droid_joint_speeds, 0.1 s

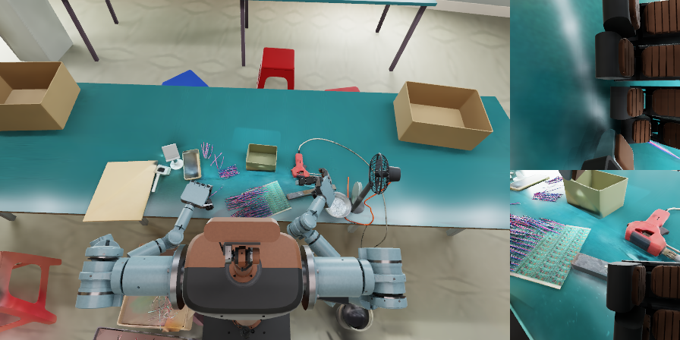R joints 107 -102 46 87 -61 -86 -66, 468 -273 122, 31 75 -58, -46 65 61, 144, tips -79 -43 124, -125 -203 92, -100 -217 86, -14 -82 62, 5 -92 53. L joints -104 -65 -30 83 -98 38 -107, 442 199 1, -1 4 -100, 100 9 -1, 0, tips -72 87 95, -66 99 98, -38 89 78, -12 82 62, 8 92 54. Camera -156 -18 1219, 53 -1 -85, 0 -100 2

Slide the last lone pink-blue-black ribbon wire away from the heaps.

[0.00, 0.00, 0.00, 0.00, 0.00, 0.00, 0.00, 0.00, 0.000, 0.000, 0.000, 0.000, 0.000, 0.000, 0.000, 0.000, 0.000, 0.000, 0.000, 0.000, 0.000, 0.000, 0.000, 0.14, 0.03, 0.00, 0.19, -0.16, 0.17, 0.28, 1.00, 0.000, 0.000, 0.000, 0.000, 0.000, 0.000, 0.000, 0.000, 0.000, 0.000, 0.000, 0.000, 0.000, 0.000, 0.000]
